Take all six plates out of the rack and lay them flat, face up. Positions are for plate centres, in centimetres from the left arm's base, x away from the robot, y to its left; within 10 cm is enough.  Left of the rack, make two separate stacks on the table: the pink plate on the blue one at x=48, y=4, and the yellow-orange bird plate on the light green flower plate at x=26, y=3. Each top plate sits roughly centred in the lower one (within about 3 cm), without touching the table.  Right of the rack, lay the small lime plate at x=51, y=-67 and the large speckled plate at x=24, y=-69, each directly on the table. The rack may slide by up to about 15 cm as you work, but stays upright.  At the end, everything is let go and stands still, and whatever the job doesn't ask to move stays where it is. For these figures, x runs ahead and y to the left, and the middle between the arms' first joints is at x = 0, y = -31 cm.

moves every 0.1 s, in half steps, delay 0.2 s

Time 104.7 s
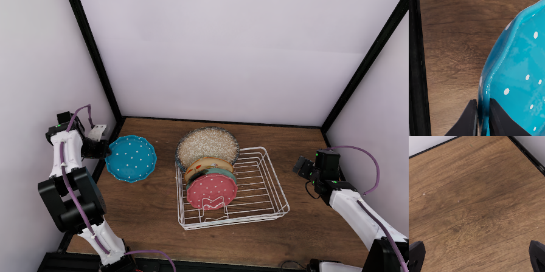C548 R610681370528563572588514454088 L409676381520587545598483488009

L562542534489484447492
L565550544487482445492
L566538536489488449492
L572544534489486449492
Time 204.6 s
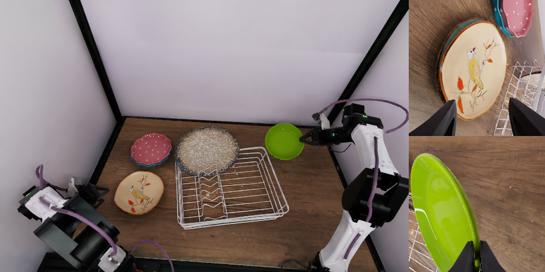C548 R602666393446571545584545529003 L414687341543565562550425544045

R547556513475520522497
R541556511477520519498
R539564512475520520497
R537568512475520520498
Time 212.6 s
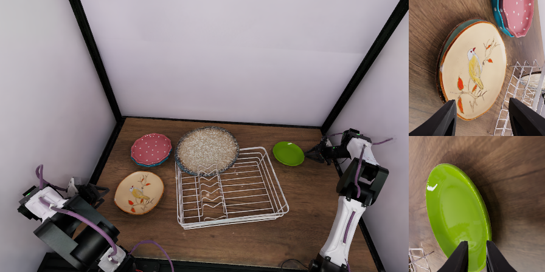C548 R628707406442570541565570471016 L414687341543565562550425544045

R444452473508474502514
R416460475514464499509
R403448482526458494500
R393444493532456492500
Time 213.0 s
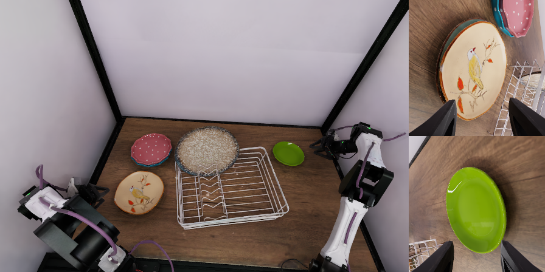C548 R629696405442569543567570477039 L414687341543565562550425544045

R394452497536454492500
R406464500536458492500
R414474499536460492500
R436490498528470494500
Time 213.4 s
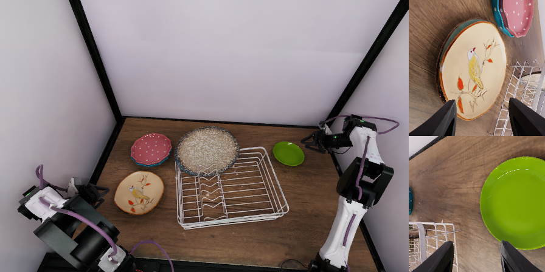C548 R613684404436565541572569503039 L414687341543565562550425544045

R436486498528470494500
R432480498530468492500
R440486498526472494500
R430482494528470492500
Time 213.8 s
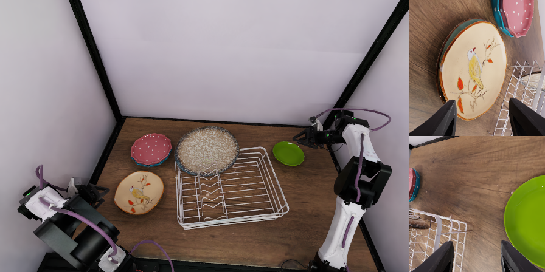C548 R603678404432562540573565524039 L414687341543565562550425544045

R425480493530468494500
R439486492526474494500
R431484492528472494500
R427484492530470492500
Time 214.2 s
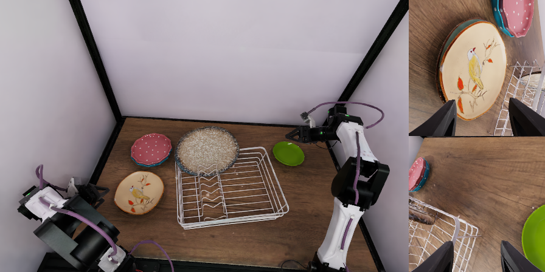C548 R593673403429559539570557542039 L414687341543565562550425544045

R438490494526474494500
R429486492528472492500
R427486490528470492500
R437492492524474495500
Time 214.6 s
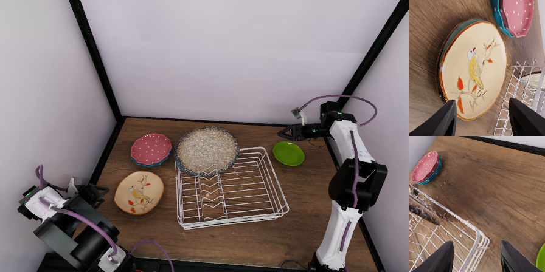C548 R582667402426556537565548559039 L414687341543565562550425544045

R429490490528472494500
R425488489530470494500
R437494490526474494500
R429490488530472492500
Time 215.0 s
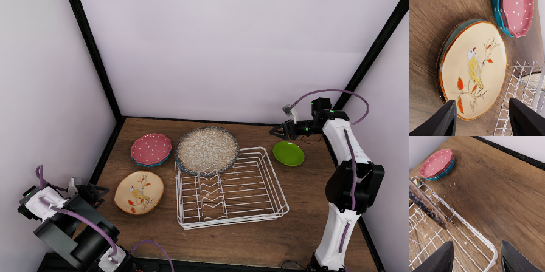C548 R572662401423553535558537572039 L414687341543565562550425544045

R427490486532472492500
R439498488526476492500
R433494486528474492500
R429494486532474492500
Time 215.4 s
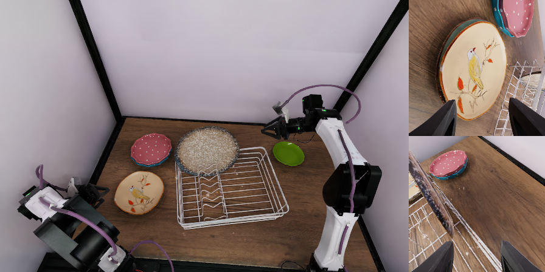C548 R561657399420550532549524584039 L414687341543565562550425544045

R441500490526478492500
R433496484530474492500
R431494484532474492500
R443500489528478492500
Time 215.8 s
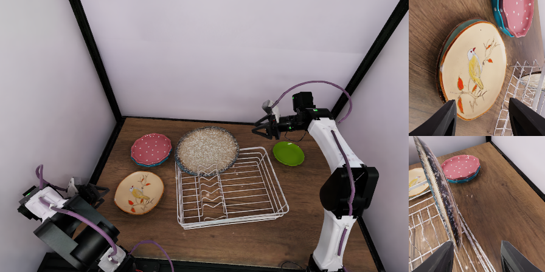C548 R550653396417548529538510592039 L414687341543565562550425544045

R441500490528478492500
R447504493528482492500
R454504497526484492500
R458504497524486493500
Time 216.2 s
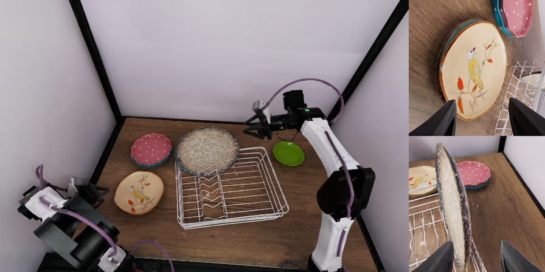C548 R540649393415546525526497596039 L414687341543565562550425544045

R474512502516492493500
R480516507514494493500
R483518509514496493500
R481518509513494491500
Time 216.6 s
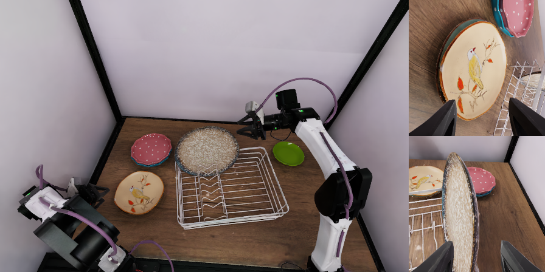C548 R534647391413545522519488598039 L414687341543565562550425544045

R477520509511494491500
R479520509511496491500
R481524513509498491500
R483528515509498491500
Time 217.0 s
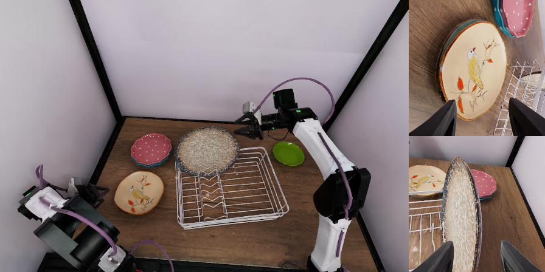C548 R531646390412544521514483597039 L414687341543565562550425544045

R489528517507500492500
R493528518505502492500
R497528520503502492500
R497528520504504494500
